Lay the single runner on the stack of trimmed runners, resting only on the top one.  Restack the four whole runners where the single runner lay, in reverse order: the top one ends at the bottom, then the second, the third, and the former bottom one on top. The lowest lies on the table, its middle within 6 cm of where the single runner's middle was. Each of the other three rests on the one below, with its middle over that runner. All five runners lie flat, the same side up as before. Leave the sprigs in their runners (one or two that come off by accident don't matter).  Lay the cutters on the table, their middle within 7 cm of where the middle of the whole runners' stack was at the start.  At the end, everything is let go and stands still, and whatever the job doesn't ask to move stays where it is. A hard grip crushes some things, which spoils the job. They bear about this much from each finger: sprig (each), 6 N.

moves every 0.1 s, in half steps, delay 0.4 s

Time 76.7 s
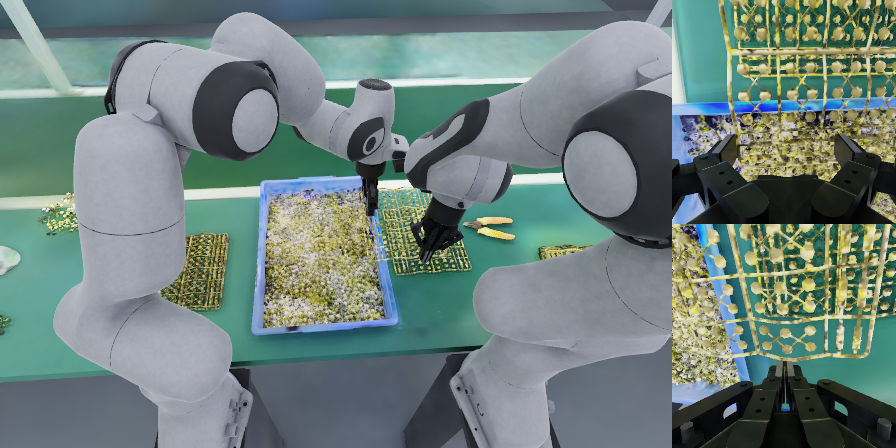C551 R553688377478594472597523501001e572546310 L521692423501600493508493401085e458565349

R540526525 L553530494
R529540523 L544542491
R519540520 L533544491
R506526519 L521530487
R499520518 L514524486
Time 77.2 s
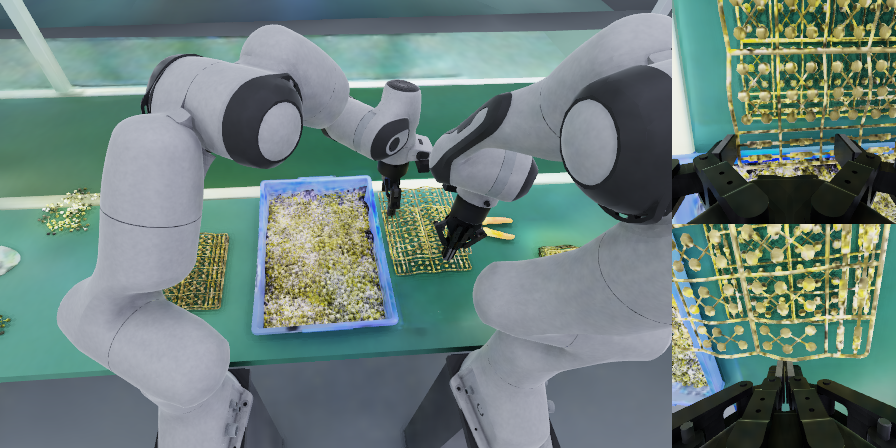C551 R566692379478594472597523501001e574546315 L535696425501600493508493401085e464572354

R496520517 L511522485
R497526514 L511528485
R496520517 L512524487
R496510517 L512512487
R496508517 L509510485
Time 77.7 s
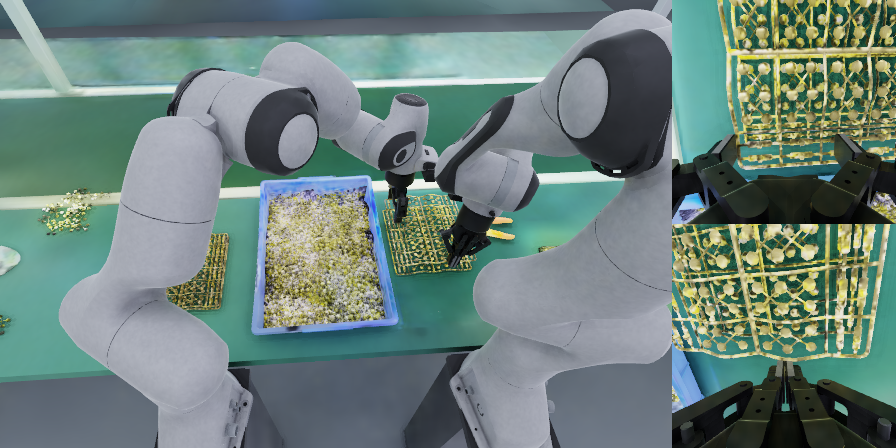C551 R569700380478594472597523501001e578547326 L538704425500600493508493401085e468578357

R495510515 L508514484
R496512517 L509516485
R496512517 L509516485
R496508517 L511510485
R495502515 L511504485
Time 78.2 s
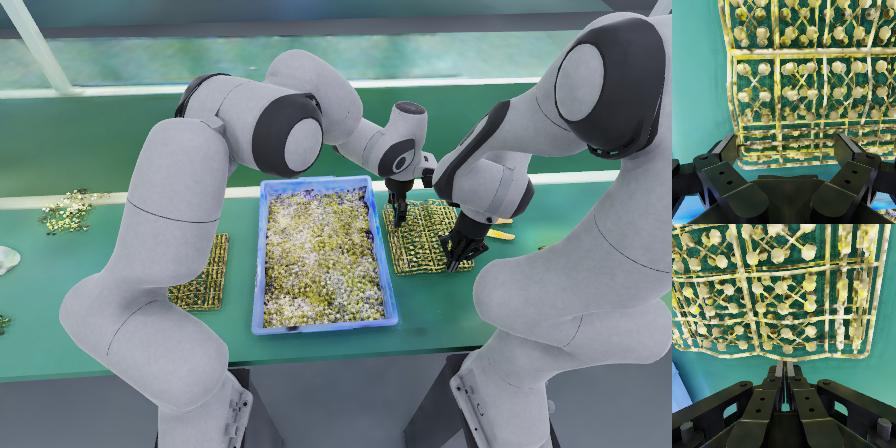C551 R569705380478594472597523501001e580548333 L538709425501600493508493401085e469581359

R496496517 L509500485
R496496517 L508498484
R497496514 L508500484
R497496514 L508500482
R497496514 L508500484
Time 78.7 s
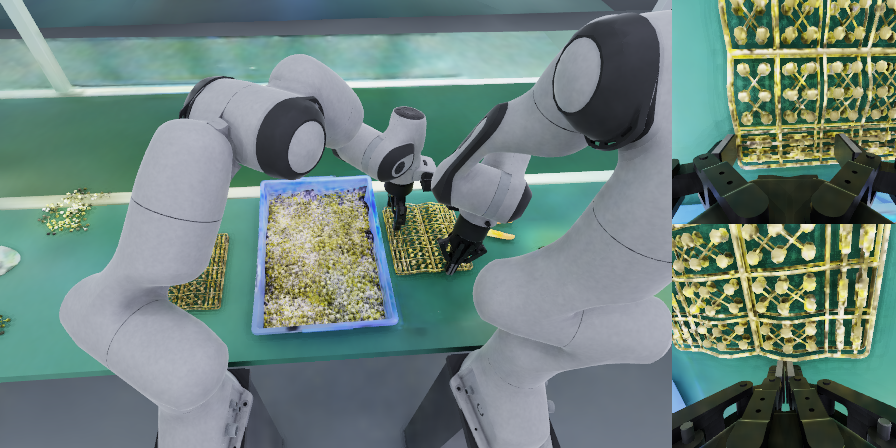C551 R569707380478594472597523501001e581549336 L538711426501600493508493401085e469582360

R495496515 L508500484
R495496515 L508500484
R495496515 L508500484
R495496515 L508500484
R495496515 L508500484
R495496515 L508500484
R495496515 L508500484
R495500515 L508504484
R495506515 L508510484
R495506515 L508508484
R495502515 L509504485
R499496509 L507498491
R501496504 L503498497
R505496496 L501500502
R504496490 L499500507
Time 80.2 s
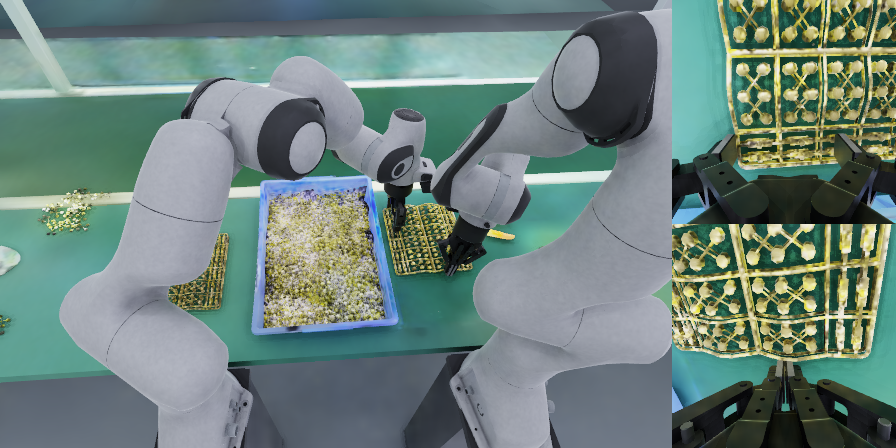C551 R569708380478594472597523501001e582549337 L538712426501600493508493401085e470583360

R505490485 L496492510
R505482485 L494482513
R502458488 L497458508
R501440491 L499440503
R501458493 L497456499
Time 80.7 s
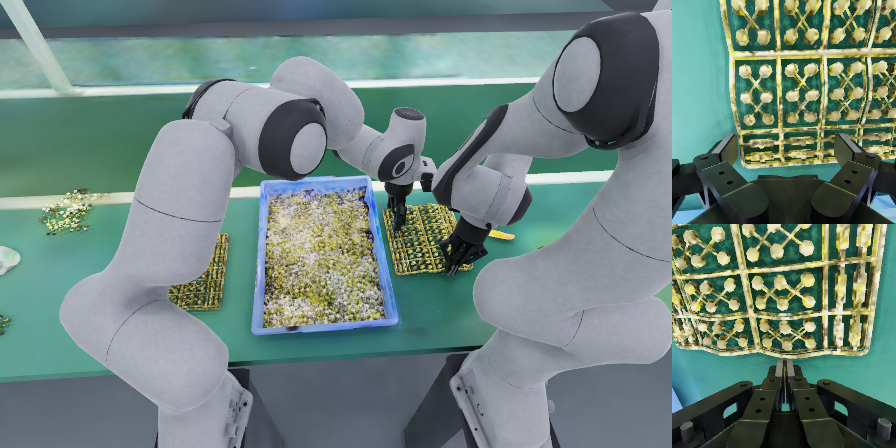C551 R570707379478594474597523502001e580548333 L538712427501600492508492401085e469582360

R501488493 L497486497
R501510493 L497510497
hold
L500496500
L499496498
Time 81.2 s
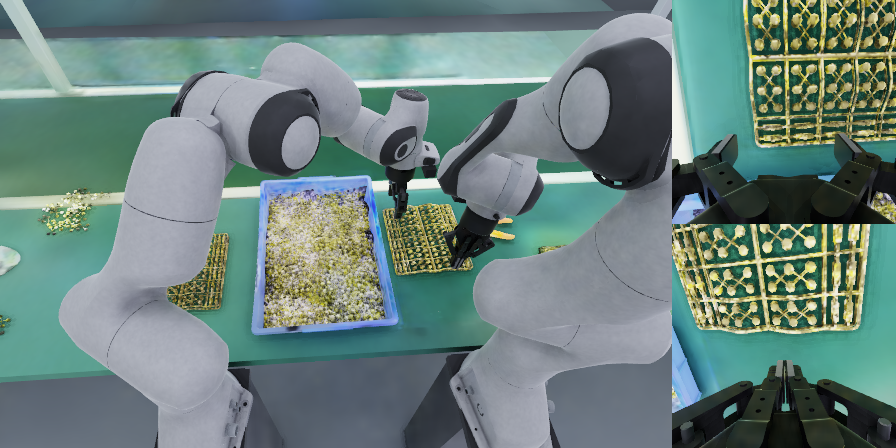C551 R570698378478594474597523502001e577546321 L538703428500600492508492401085e468579358

hold
hold
hold
hold
R491472499 L491472499
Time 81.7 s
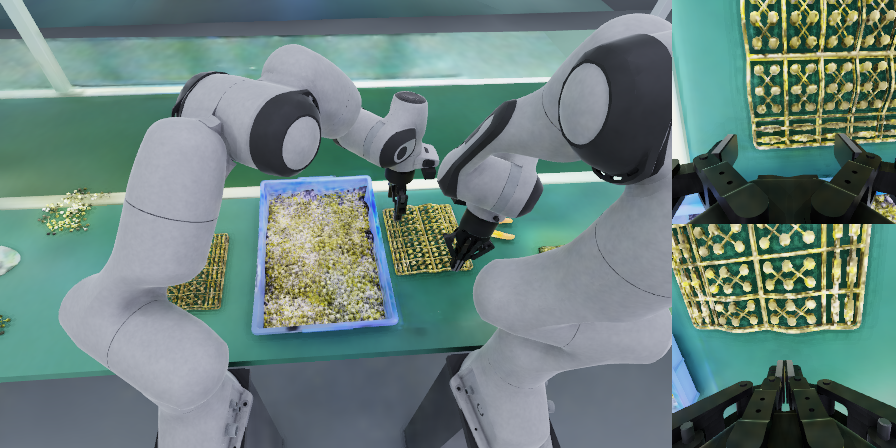C551 R570699377478594474597524502001e576546320 L538703428500600492507492401085e467578358

R484444498 L484444498
R461440494 L460442492
R444460488 L445462488
R432492486 L433494484
R433498488 L434498486
R431502489 L436500485
R431500489 L434500486
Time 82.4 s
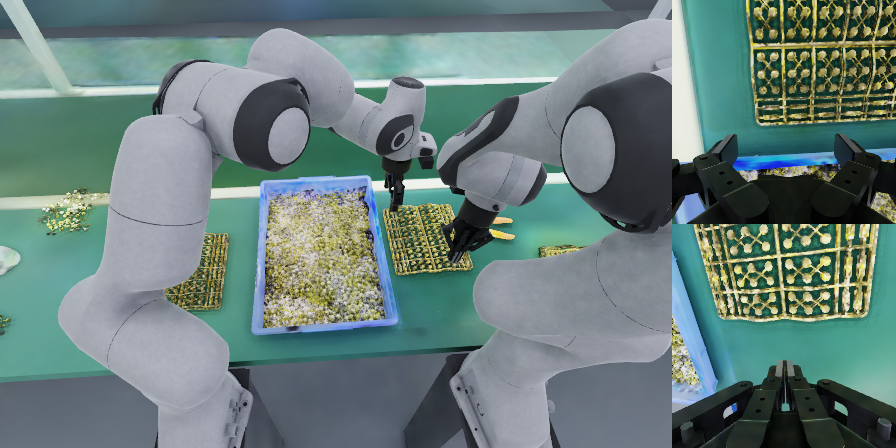C551 R563689376477594474597524502001e573546309 L531693427499600492508493401085e463572354

R431500489 L433500488
R431500489 L432500486
R430502492 L435500488
R430504492 L434500486
R430504492 L435500488
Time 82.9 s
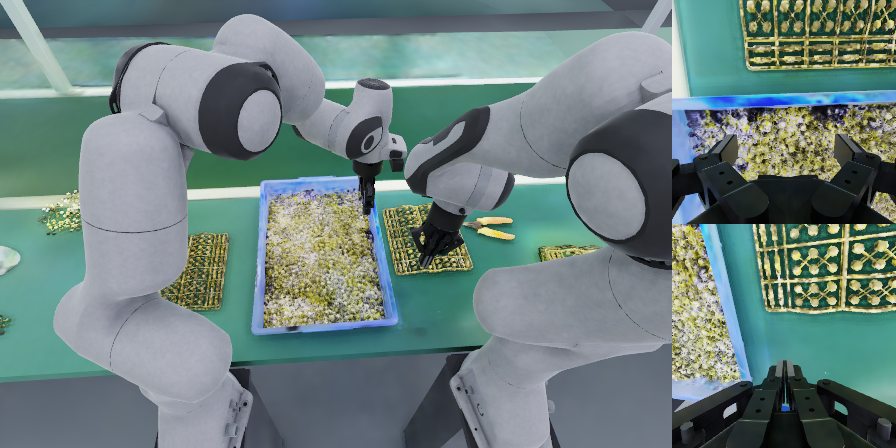C551 R546688373477594474597524502001e571547305 L513693424500600492508492401085e455564349

R431502489 L435500488
R429502490 L435500488
R429502490 L435500488
R429502490 L432500486
R429502490 L435500488
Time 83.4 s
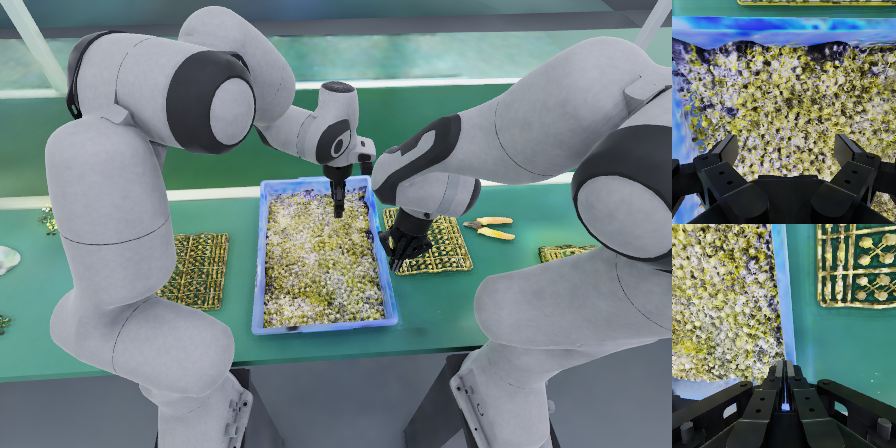C551 R528688370478594474597524502001e570547307 L495693421500600492508492401085e449559344

R429502490 L435500488
R429504490 L435498488
R431504489 L433500488
R431502489 L433500488
R429502490 L435500488
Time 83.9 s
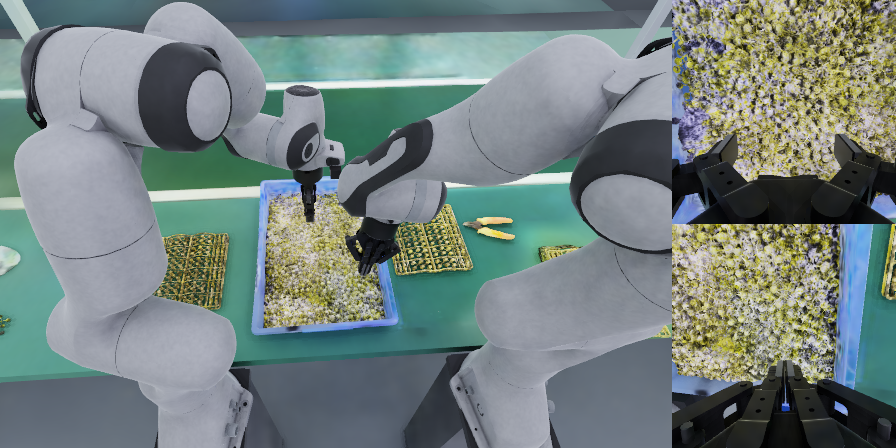C551 R510688367478594474597524502001e568547312 L477693417500600492508492401085e443555339

R429502490 L435500488
R429504490 L435500488499498498500
R429502490 L433500490
R429502490 L433500490
R429502490 L435498489
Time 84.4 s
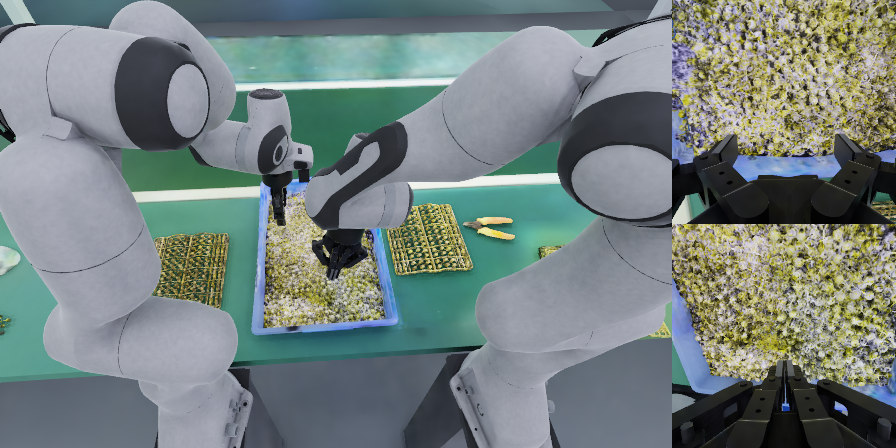C551 R492688364477594474597524502001e566548321 L459693414500600492508492401085e438552334

R429502490 L435500488
R429502490 L433500488
R429502490 L433500488
R429504490 L433500488
R429504490 L433498490
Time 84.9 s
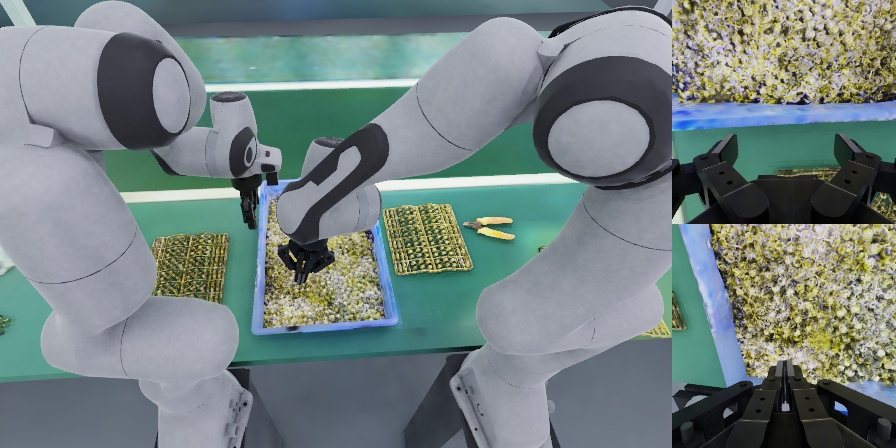C551 R474688361478594474597524502001e562551333 L441693411500600492509491401085e434551331

R429502490500498500499 L431500489
R430502492 L431500489
R427502491 L431500489
R429504490 L432500491
R428504488 L431500489
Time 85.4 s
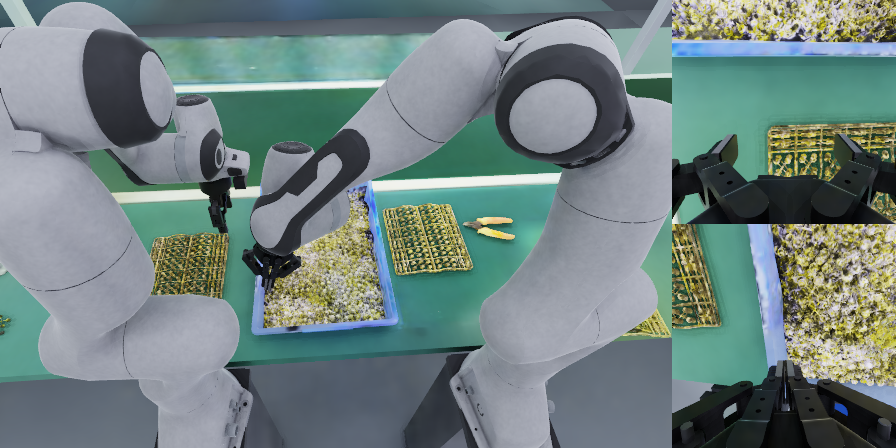C551 R457688357477594474597524502001e555556343 L423693408501600492509491401085e430550329

R429504490 L431500489
R430504492 L432500491
R429504490 L432500491
R429502490 L432502491
R429506490 L432504491
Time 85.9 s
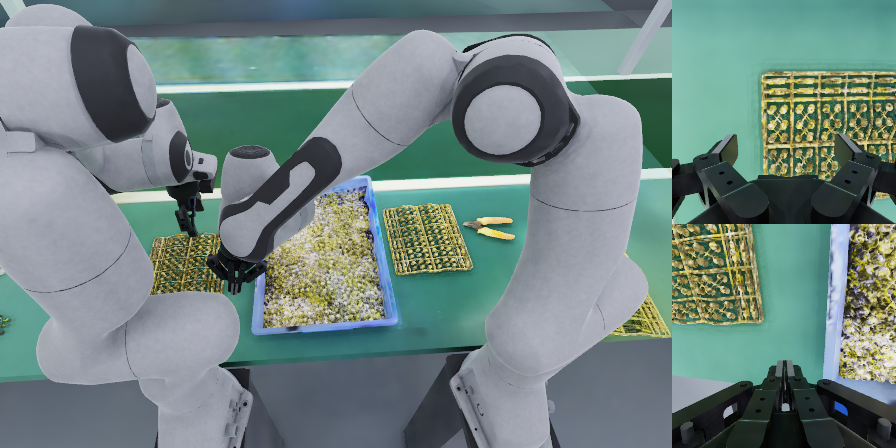C551 R439688354477594474597524503001e546563348 L405693404501600492509492401085e426550328

R430510492 L432506491
R457510496 L460506497
R468520496 L471520497
R473528498 L477528501
R465534495 L465534499
